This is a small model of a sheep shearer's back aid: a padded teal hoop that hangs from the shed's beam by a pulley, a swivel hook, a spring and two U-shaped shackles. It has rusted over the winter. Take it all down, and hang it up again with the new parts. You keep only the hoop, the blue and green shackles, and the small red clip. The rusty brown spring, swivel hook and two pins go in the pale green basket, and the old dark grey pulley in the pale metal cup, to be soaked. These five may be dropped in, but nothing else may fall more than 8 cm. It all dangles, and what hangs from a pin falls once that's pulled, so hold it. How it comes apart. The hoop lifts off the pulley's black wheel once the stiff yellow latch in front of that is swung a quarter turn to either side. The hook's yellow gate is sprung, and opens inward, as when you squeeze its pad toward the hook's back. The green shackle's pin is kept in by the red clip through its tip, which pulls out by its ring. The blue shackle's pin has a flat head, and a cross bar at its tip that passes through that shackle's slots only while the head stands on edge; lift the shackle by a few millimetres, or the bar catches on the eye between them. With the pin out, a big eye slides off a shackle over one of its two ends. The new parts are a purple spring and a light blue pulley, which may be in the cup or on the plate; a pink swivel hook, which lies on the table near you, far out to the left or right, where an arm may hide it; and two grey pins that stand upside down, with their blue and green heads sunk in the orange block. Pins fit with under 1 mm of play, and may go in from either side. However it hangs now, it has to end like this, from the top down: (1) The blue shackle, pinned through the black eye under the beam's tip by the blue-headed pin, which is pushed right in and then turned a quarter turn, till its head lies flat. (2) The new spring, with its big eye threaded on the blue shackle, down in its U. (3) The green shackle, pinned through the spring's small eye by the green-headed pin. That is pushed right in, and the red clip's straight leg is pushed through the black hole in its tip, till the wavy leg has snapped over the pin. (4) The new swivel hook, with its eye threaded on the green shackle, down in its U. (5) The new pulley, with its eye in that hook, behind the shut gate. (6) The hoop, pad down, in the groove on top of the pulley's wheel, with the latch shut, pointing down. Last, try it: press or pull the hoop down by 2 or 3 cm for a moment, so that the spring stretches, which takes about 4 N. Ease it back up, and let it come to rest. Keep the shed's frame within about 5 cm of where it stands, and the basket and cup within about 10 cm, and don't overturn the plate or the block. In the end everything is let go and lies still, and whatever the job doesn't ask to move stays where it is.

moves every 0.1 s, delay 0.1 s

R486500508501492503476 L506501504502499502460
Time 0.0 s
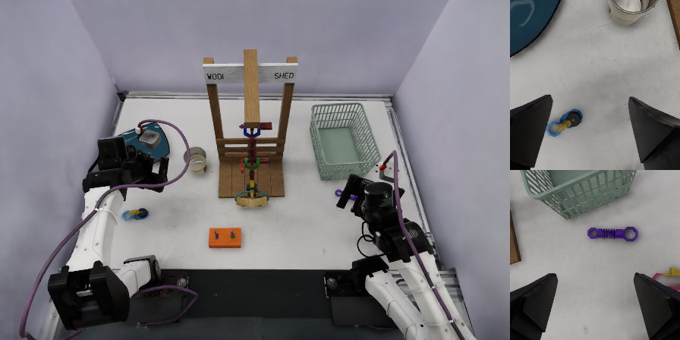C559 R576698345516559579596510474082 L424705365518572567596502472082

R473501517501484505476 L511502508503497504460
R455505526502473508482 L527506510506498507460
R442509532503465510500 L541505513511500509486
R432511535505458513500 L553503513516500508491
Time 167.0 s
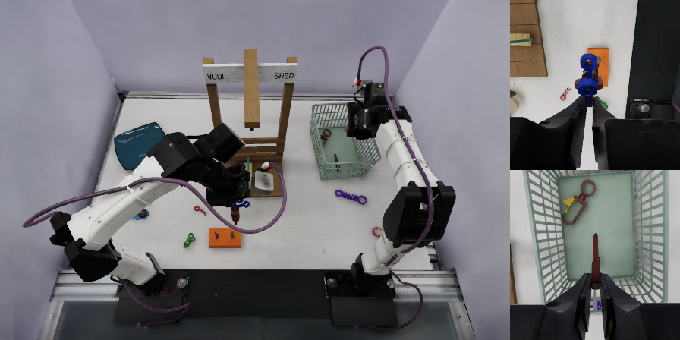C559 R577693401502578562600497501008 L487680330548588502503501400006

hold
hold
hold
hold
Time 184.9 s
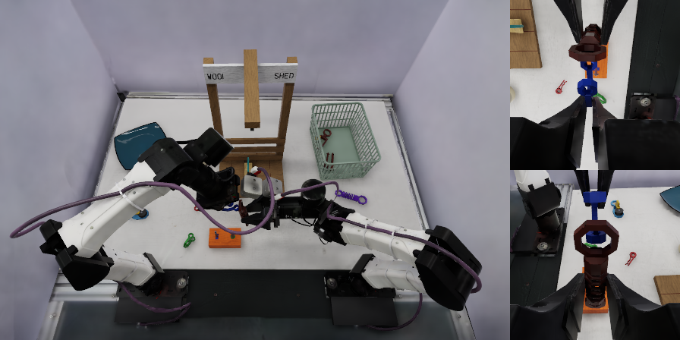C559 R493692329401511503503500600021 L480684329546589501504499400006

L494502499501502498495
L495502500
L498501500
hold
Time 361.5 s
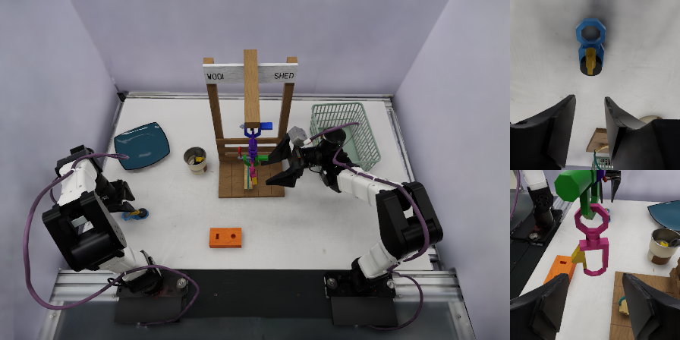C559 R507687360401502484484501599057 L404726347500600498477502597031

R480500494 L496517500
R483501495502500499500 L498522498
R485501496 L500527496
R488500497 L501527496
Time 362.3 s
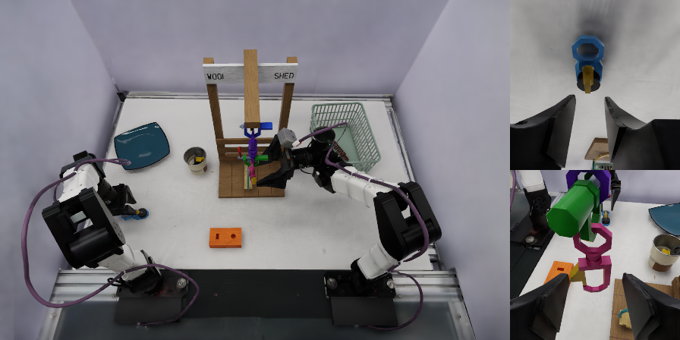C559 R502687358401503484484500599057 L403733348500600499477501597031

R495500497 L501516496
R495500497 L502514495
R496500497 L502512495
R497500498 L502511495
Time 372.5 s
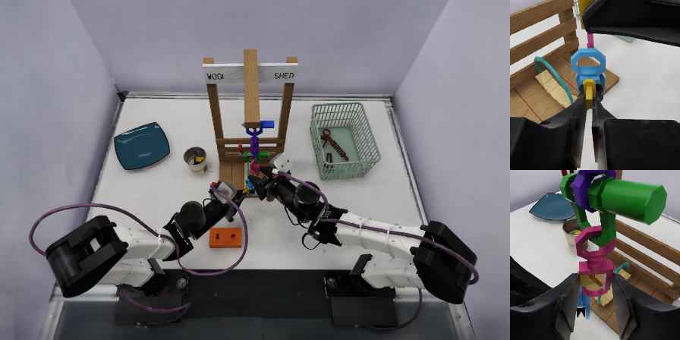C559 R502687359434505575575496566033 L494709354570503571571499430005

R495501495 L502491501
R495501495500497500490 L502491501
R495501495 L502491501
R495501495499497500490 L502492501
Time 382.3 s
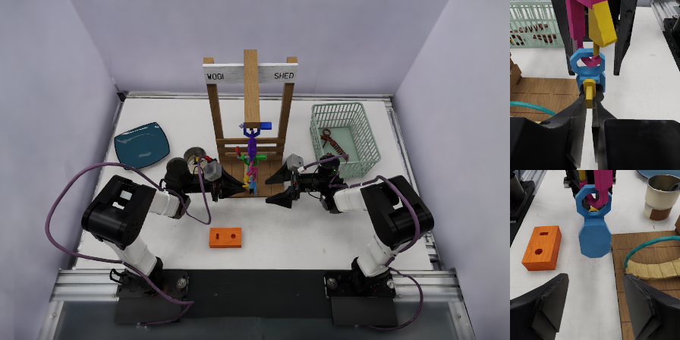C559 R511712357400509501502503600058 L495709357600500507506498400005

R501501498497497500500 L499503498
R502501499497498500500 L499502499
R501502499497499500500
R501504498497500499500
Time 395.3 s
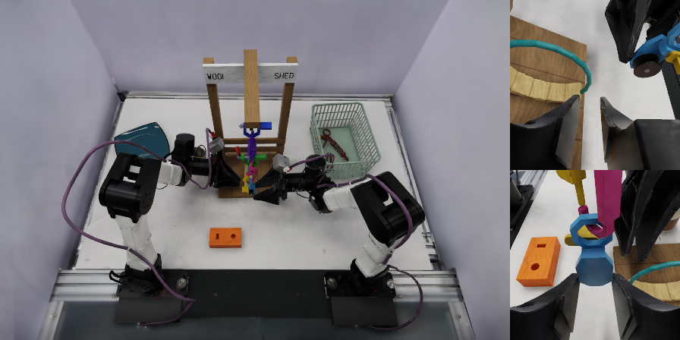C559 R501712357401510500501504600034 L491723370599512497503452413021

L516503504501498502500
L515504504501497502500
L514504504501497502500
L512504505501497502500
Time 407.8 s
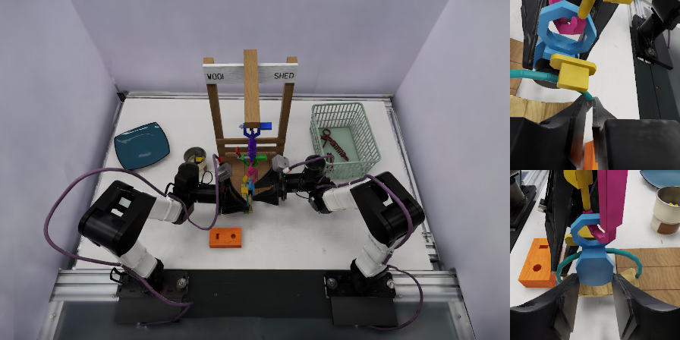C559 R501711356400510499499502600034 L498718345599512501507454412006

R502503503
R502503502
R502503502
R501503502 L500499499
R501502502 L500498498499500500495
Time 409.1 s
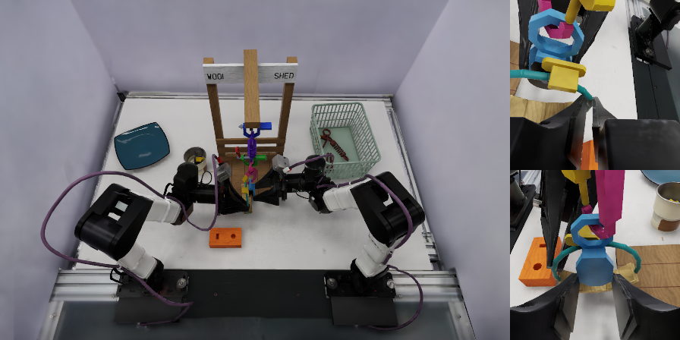C559 R501712356401510499500504600034 L498716344599512501506454411006

L510496505
L508496507
L507498507
L507500507
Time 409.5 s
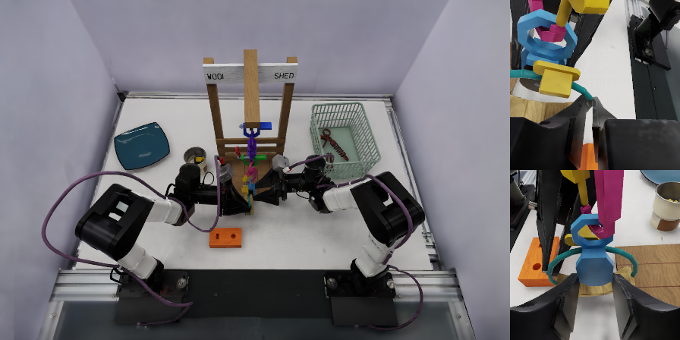C559 R501712356401510500500504600033 L499716343599513501507454411006

L506502506
L506503506
L506503506
L506502505500499500495
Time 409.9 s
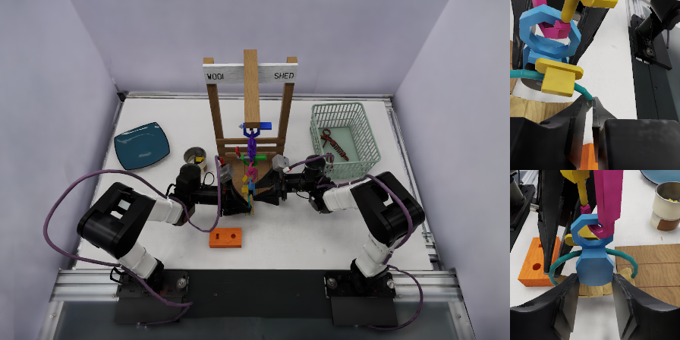C559 R501712357401510500500504600033 L499717344599512501507454411006

L505501505
L505501504
L505501504
L505501504
L505501504
L505500504
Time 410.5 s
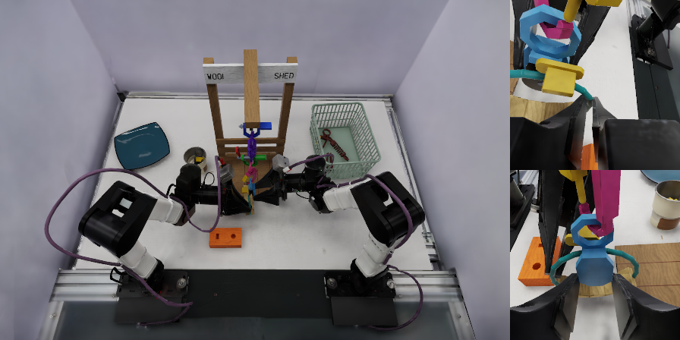C559 R501712357401511500500504600033 L499718344599512501507454411006

L505500504
R498498499 L504499502
R498498498 L503499500
R498498498 L502500499
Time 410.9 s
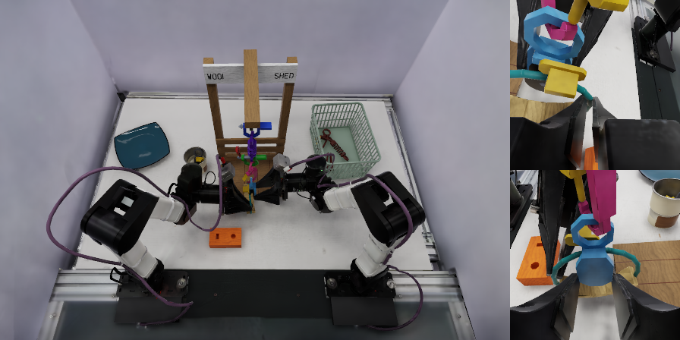C559 R502713357401511501502505600033 L500718345599513503508454412006

R498498498
R498498498
R498498498
R498498498
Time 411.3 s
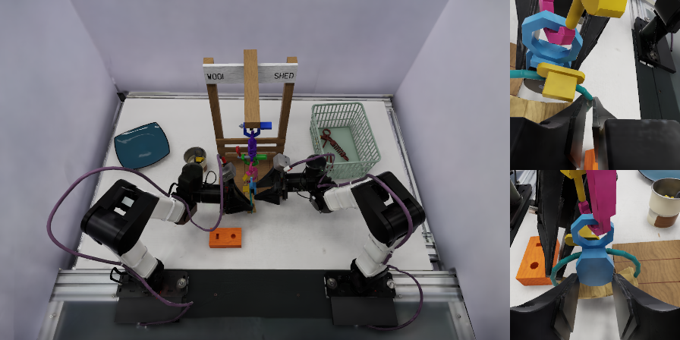C559 R502712357401511501502504600033 L501718345599513501507454411006

L497501501
L496500502
R501502500 L496499502
L497500501
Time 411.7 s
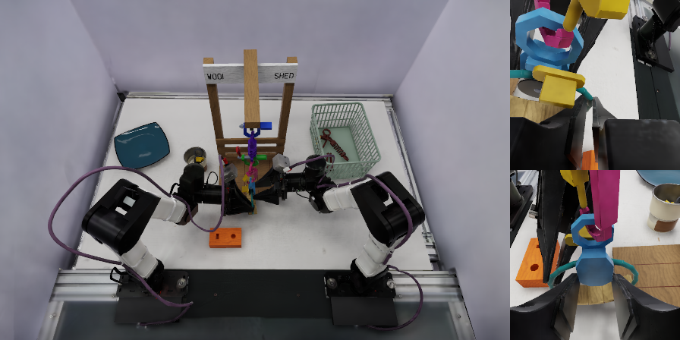C559 R501712357400510501501503600033 L501718344599513501507454412006

R501502500 L498500500
L498500500
L498500500
L498500500
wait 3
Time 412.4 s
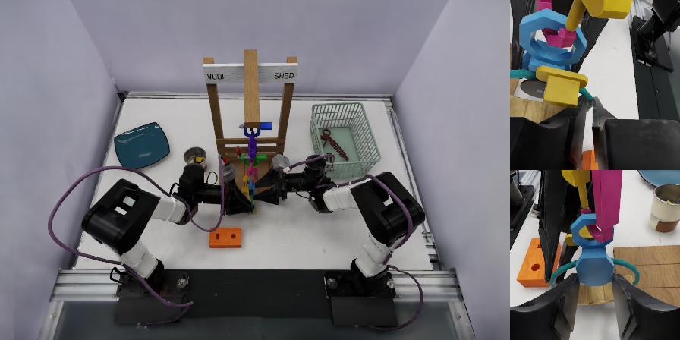C559 R501712357400510500500503600033 L501718344599513501507454412006

hold
hold
hold
hold
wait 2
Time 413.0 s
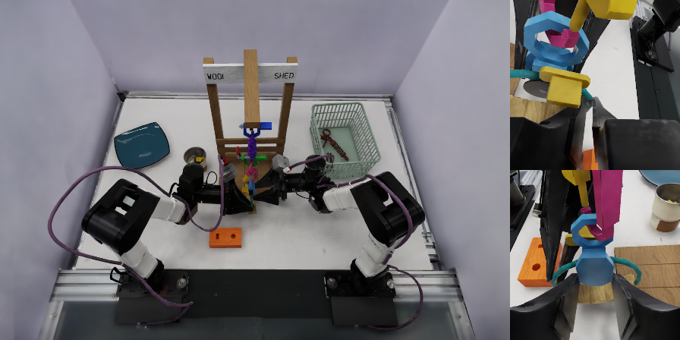C559 R501712357401510500500503600033 L501718345599513501507453412006

hold
L500500499500500500519
L500500499500500500519
L500500499500500500517
L500500498
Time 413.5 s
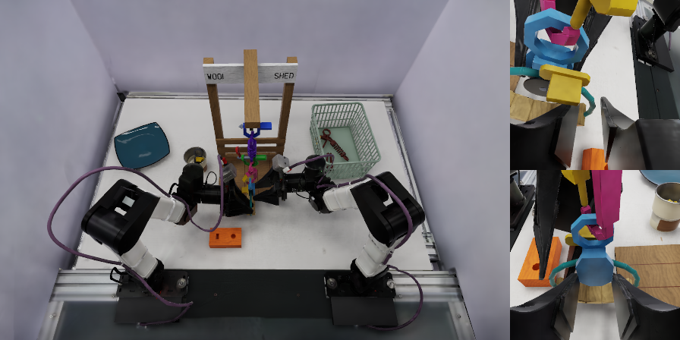C559 R501712356401510500500503600033 L501718344599513501507453412023

L497499498
L493499498500501500500
L488496499497501499500
L484495499494501499500
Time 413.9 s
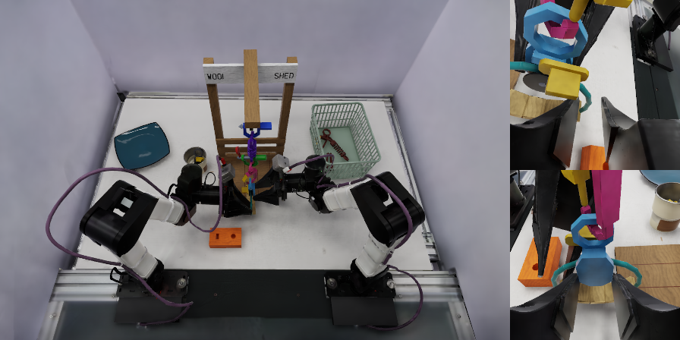C559 R501712356401510500500503600033 L499718344599513502508452412023

L482493499487501498500
L482492498480500498500
L484489500471500497500
L487486502464499496500
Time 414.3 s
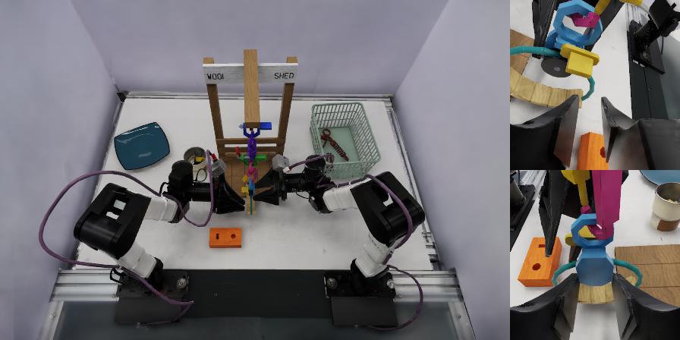C559 R501712356401510500500503600033 L493716346599511504510442419023

L491483504457498495500
L494481508452498494500
L497480512451497494500
L497479516451497493500
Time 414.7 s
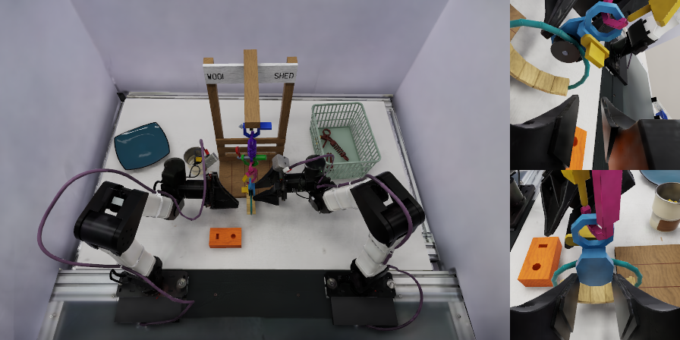C559 R501712357401510500500504600033 L489713346599509504510412453023

L498479515455497493500
L498480515459497493500
L499482513466498494500
L499483513472498495500
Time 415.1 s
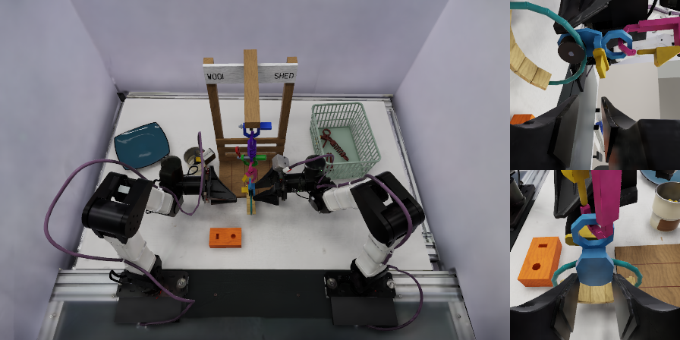C559 R501712357401510500500504600033 L488709349600506506507400496023

L500486512480499496500
L500489511486499497500
L501493509493500498500
L502495508497500499500
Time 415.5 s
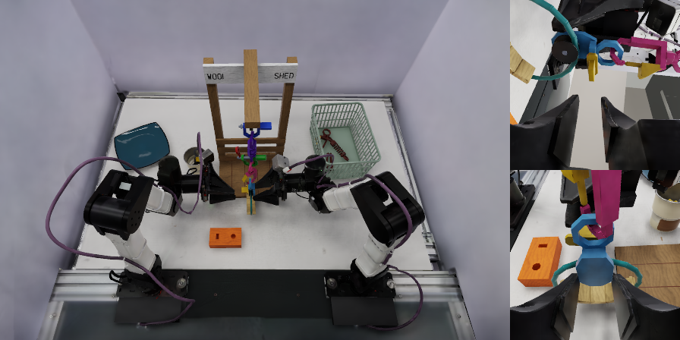C559 R501712357401510500500504600033 L487706350600505506504401515023

L502496507
L502496507
L502497507
L502498506
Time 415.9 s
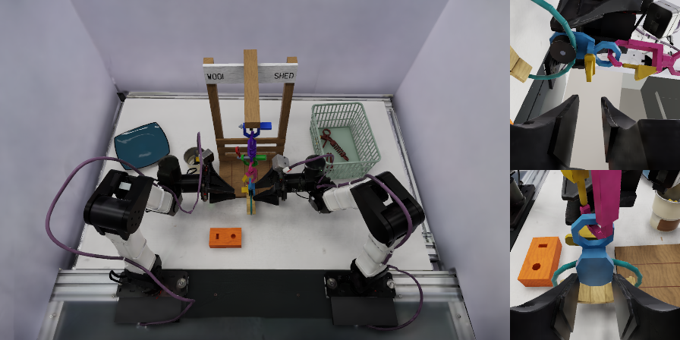C559 R501712357401510500500504600033 L487705351600505506504401515023

L501500503
hold
hold
hold
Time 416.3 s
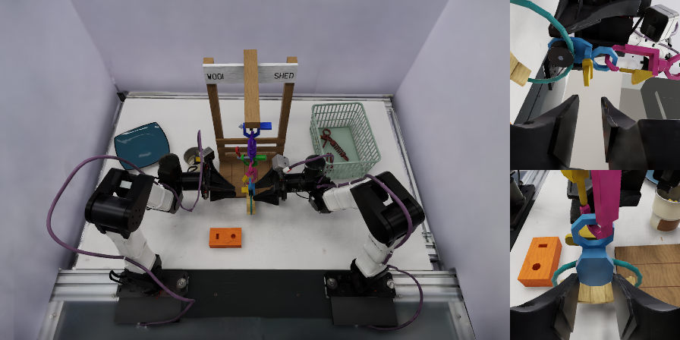C559 R501712357401510500500504600033 L487705352600505506504401516023

hold
L501501500
L502502501
L504503501
L506502502500499501500
L510501502
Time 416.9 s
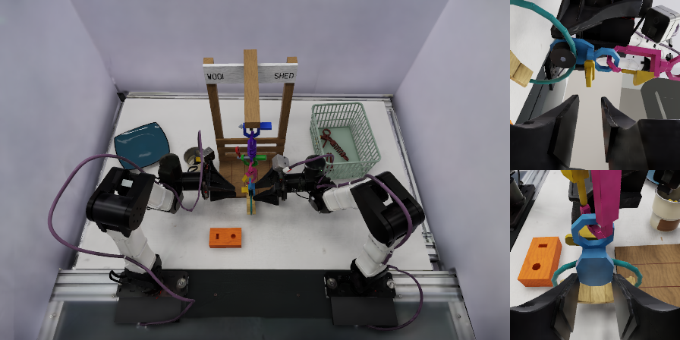C559 R501712357401510500500504600033 L487706352600505506504401516023

L514501502
L517502502
L518503502
L514503504
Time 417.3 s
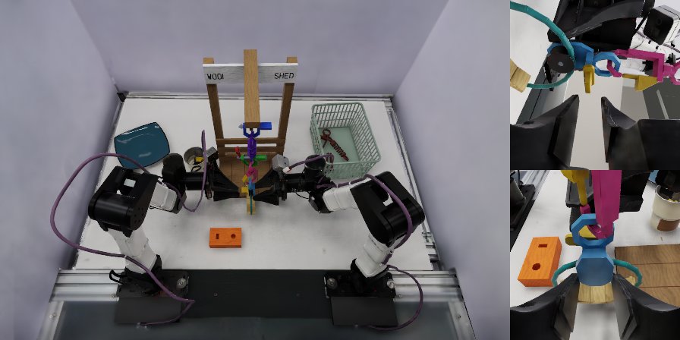C559 R501712357401510500500504600033 L491706352600505505504401515023

L512502504
L508500504
L506500504
L504500503
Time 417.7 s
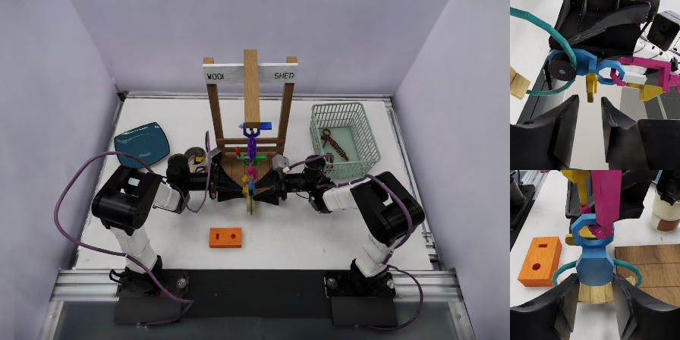C559 R501712357401510500500504600033 L493707352600506506505401516023

L504500503
L504500502
L504500502
L503500502
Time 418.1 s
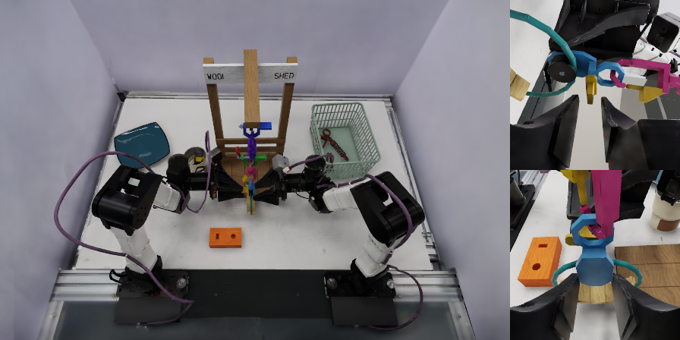C559 R501712357401510500500504600033 L494707352600506507505401516023

L502500502
hold
hold
hold
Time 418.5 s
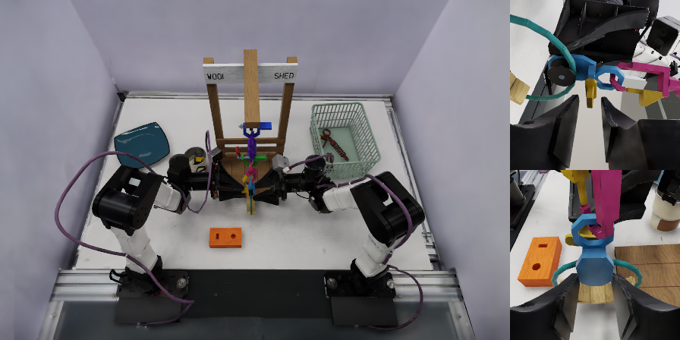C559 R501712357401510500500504600033 L494707353600506508504401515023

hold
hold
L500500499500501500476
L500500499500501500476
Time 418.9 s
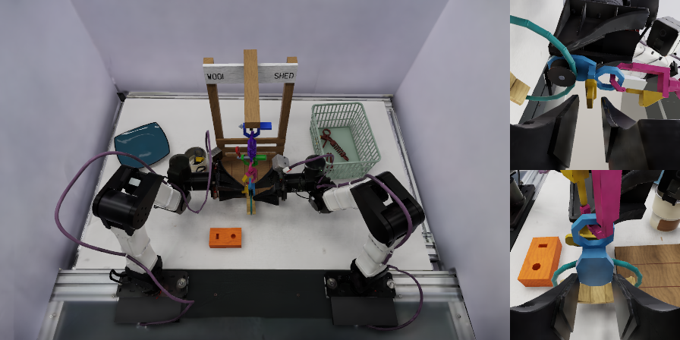C559 R501712357401510500500504600033 L494707353600506508504401515015

L500500499500501500485
L500500499500501500495
L500500499500501500495
L500500499500501500495
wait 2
L499501499
L499501499501501500495
L499502499506501501495
L499502499510501501495
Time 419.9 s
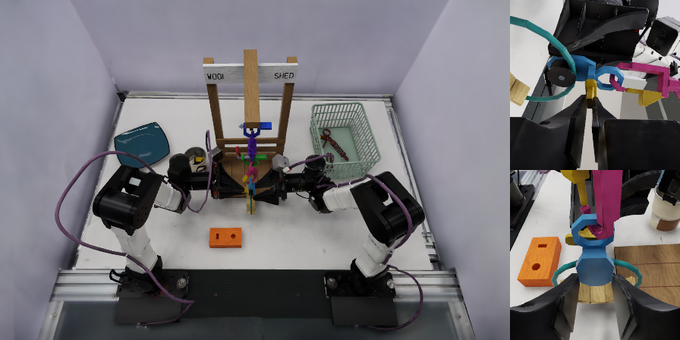C559 R501712357401510500500504600033 L494707353600506508504401515006

L499503499517501501495
L499504499522500502495
L499505499530500502495
R500499498 L499505499537500503495
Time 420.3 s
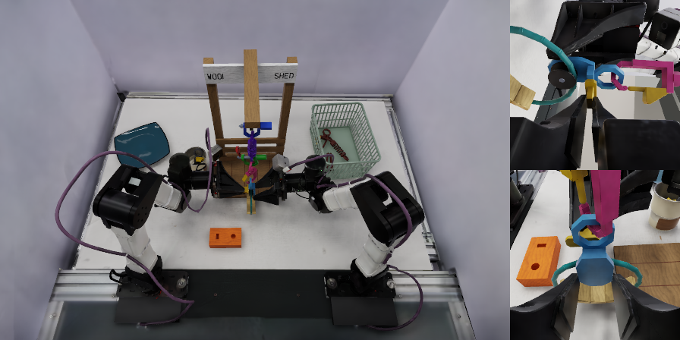C559 R501713357401511500501504600033 L494708354600505508505400498006

R500498498 L499505499543500503495
R500498498 L499505500547499504495
R500498498 L498505500549499504495
R500498498 L498505500550498504495
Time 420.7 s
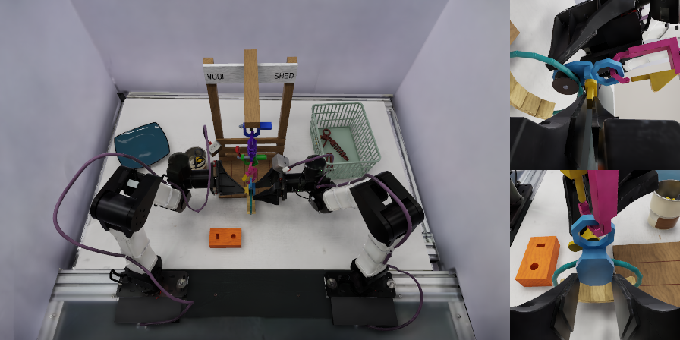C559 R501713357401511501501504600033 L494709355600504508507410458005

R500498497 L498506501550498504495
R500499497 L498506502550497504495
R500499498 L498506502549497503495
R500499498 L498505502549497503495
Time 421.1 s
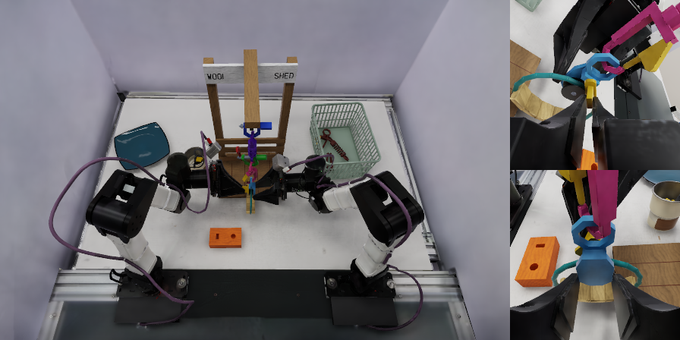C559 R501712357401510501501503600033 L494709356600502509508438422005

R500499498 L497505502545497503495
R500499498 L497505502542497503495
L497505501535496503495
L497505501530496502495
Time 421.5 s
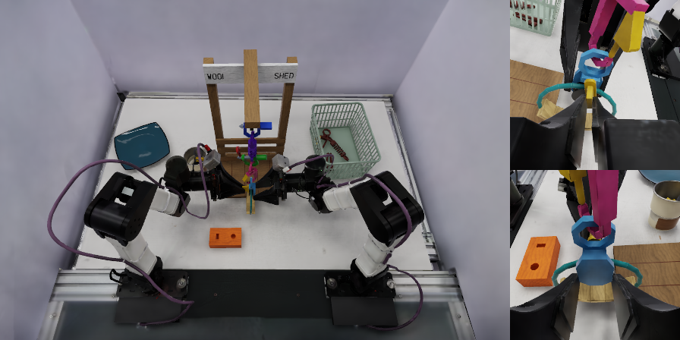C559 R501713357401511501501504600033 L494710356600499508507474404005

L497505501521496502495
L497505501515496502495
L497505501509495501495
L497505500505495501495
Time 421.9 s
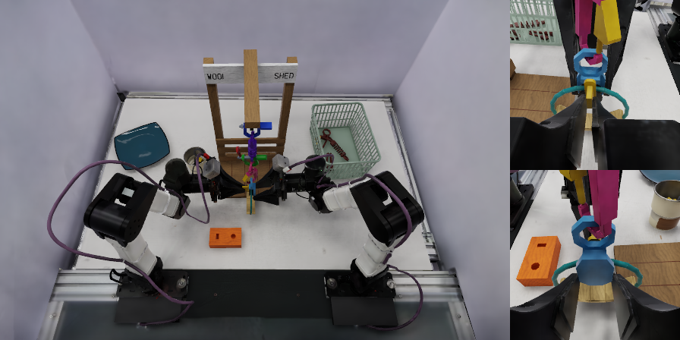C559 R501713357401511500501504600033 L495710357600499507507493400005

L497505500502495501495
L497505500500495501495
L497505500500495501495
L497505501499495501495
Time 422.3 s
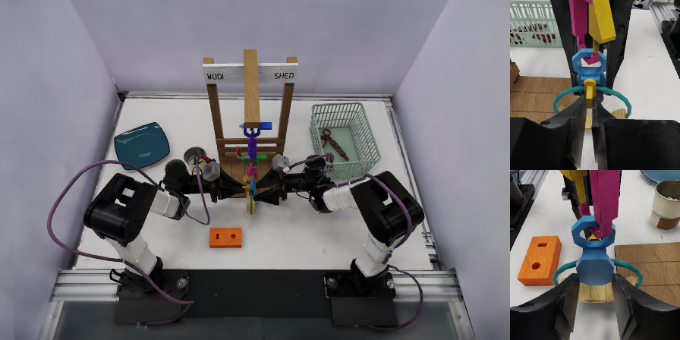C559 R501713356401511499500505600033 L495710356600498508507496400005

R500498502 L497504502498496501495
R500498503 L497504503498497501495
R500498503 L497504503497497501495
R500499503 L498504503497498501495
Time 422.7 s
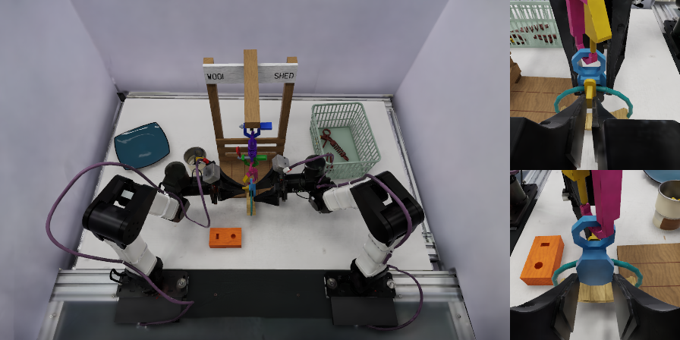C559 R501713356401511498499505600033 L494709356600498509509497400005

R500499503 L498504502497498501495
R500499503 L499505502497498501495
R500499503 L499505502497499501495
R500499502 L499504501497499501515
R500499502 L499504501497499501515
L499504500497500501513
